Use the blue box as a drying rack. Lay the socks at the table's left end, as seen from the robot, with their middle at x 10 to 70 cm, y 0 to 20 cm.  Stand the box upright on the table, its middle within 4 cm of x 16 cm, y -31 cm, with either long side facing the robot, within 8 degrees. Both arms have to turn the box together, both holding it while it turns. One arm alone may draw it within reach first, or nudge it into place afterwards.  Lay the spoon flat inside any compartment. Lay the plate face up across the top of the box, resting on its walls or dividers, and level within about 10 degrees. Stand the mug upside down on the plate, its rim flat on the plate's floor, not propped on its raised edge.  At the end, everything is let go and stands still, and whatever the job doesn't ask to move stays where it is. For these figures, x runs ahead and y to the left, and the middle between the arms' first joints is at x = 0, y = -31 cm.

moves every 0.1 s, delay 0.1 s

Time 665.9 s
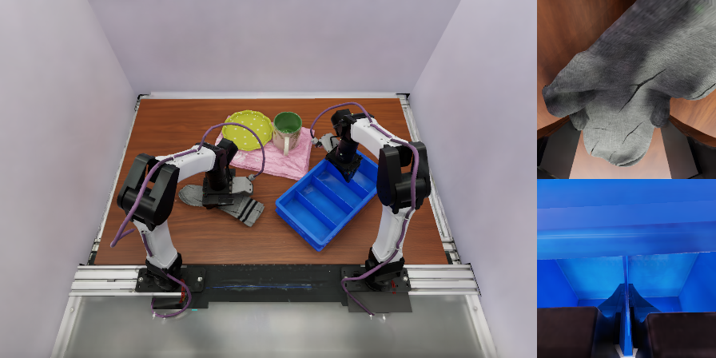C559 R562727381497600498572503569003 L450735367500600507506507400078

R500500500 L500500500500500500490
L500500500500500500460
L506500500500500500460
L505499501500500500463
L505499500500500500470
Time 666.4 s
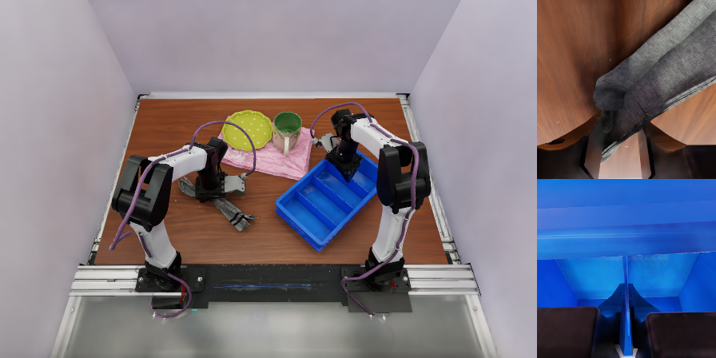C559 R562727381497600498572503569003 L445736367499600507507507401031

L505499500500500500471
L505500501500500500471
L505500501500499500472
L505499501
L505499501
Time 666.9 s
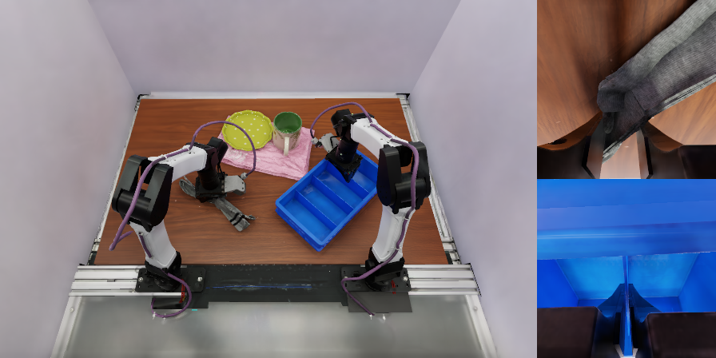C559 R562727381497600498572503569003 L445736367499600507508507401029

L504500501
L503500500
hold
hold
hold
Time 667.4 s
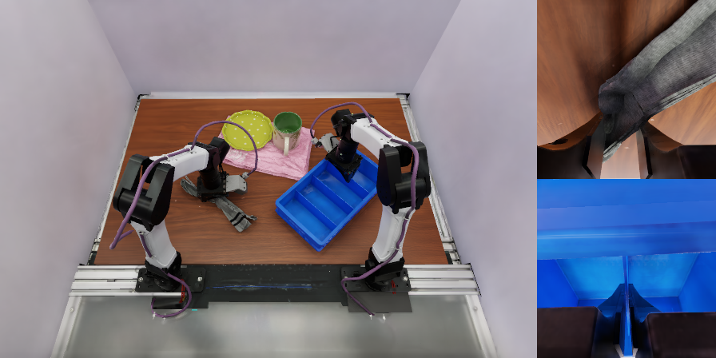C559 R562727381497600498572503569003 L446736368499600508508508401028

hold
hold
hold
hold
hold
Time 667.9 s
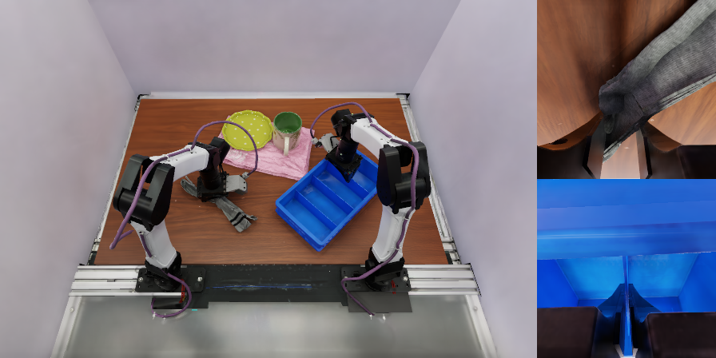C559 R562727381497600498572503570003 L446736368499600507508508401028

hold
hold
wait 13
L489497500
L479495500500501499490
L464495500500502499490
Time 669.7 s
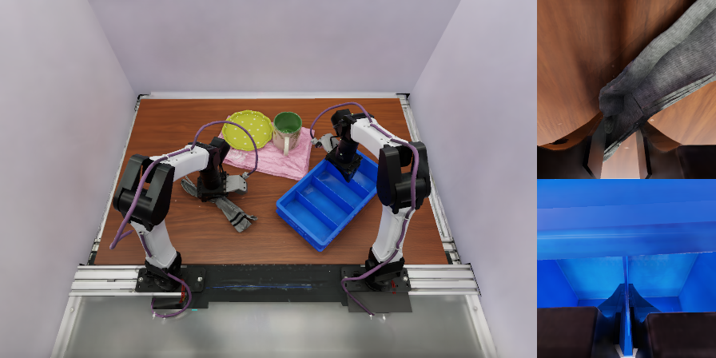C559 R563727382497600498571503571003 L446736368500600507508507401028

L452496500500503500490
L454496497501503502490
L454496495501505502490
L454497495501506502490
L458497496501505502491
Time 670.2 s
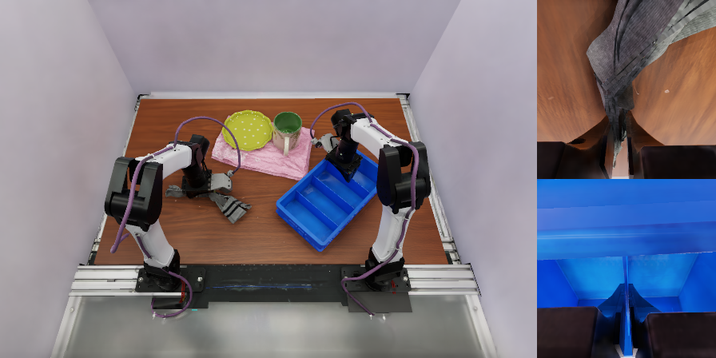C559 R563727382497600498571503571003 L433735369501600506508506400010

L455496497501505502491
L455496496501506502491
L460496495501506502491
L457496494501505502492
L460497494501506502492
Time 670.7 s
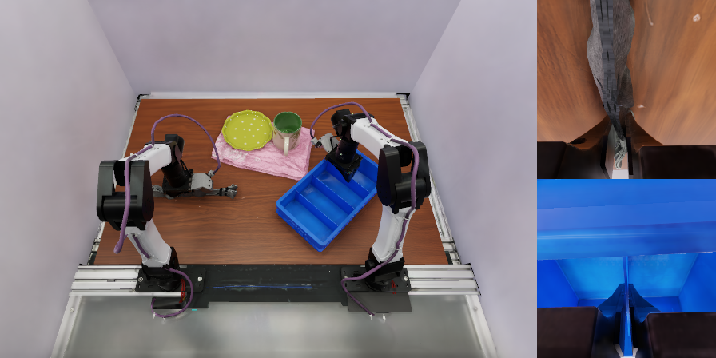C559 R563727382497600498571503570003 L418735369502600506506506400009

L461496495501505502492
L471496495501504502492
L476496496501505502492
L479496497500505502492
L477496497500503502492
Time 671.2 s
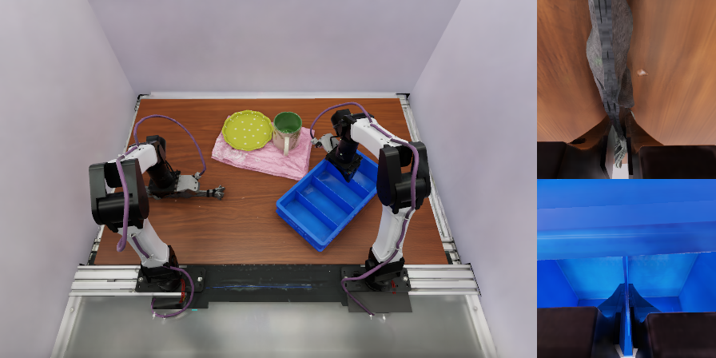C559 R563727382497600498571503570003 L408735369502600507502507400009

L478496497
L481496498
L483497498
L483497498
L483497497500502502492
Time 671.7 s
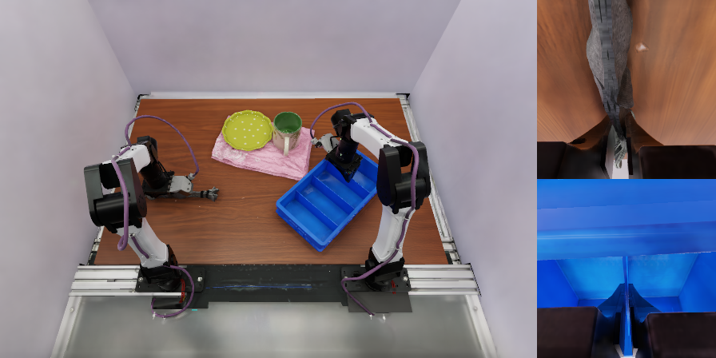C559 R563727382497600498571503570003 L403735369502600507500507400009

L483497498
L486497497
L489497498
L492497498
L492497498
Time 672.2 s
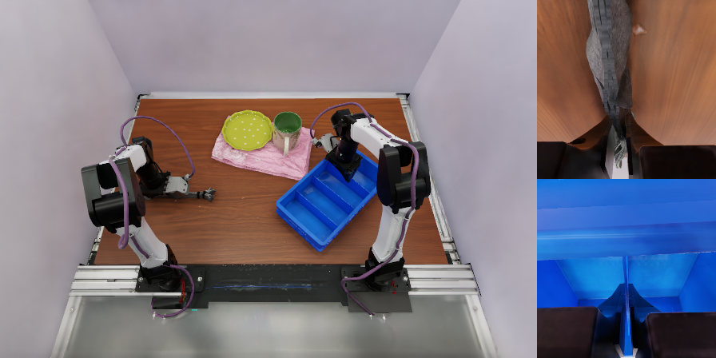C559 R563727382497600498571503570003 L400735368503600507499507400009

L492497498
L492497498
L493497498
L494497499
L496497499
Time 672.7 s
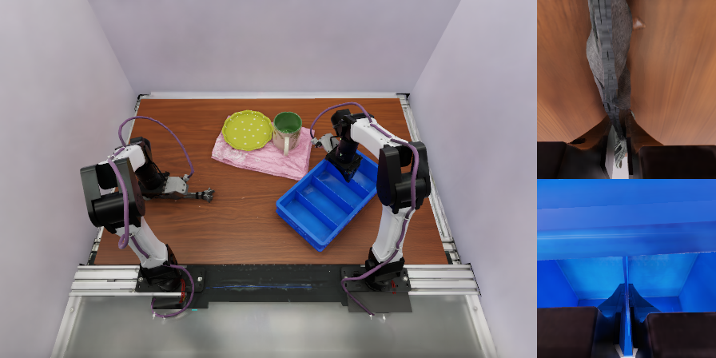C559 R563727382497600498571503570003 L399735368502600507499507400009

L497497499
L498498499
L499498499
L500498499
hold
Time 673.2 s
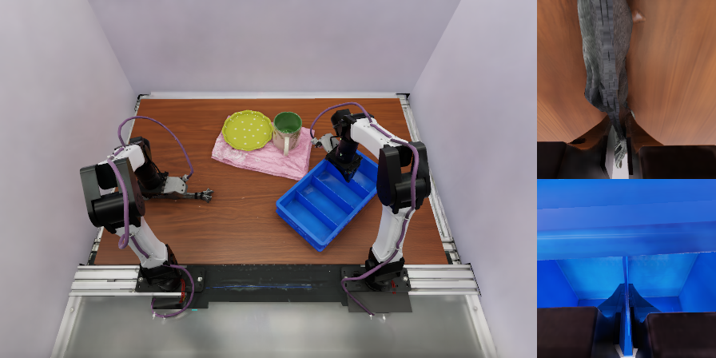C559 R563727382497600498571503570003 L398735368501600507498507400009

hold
hold
hold
hold
hold
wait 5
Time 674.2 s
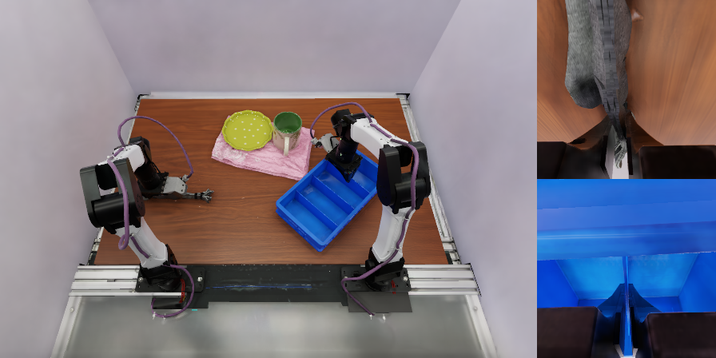C559 R563727382497600498571503570003 L398735368501600507498507400009

hold
hold
hold
hold
L500500500500500500540
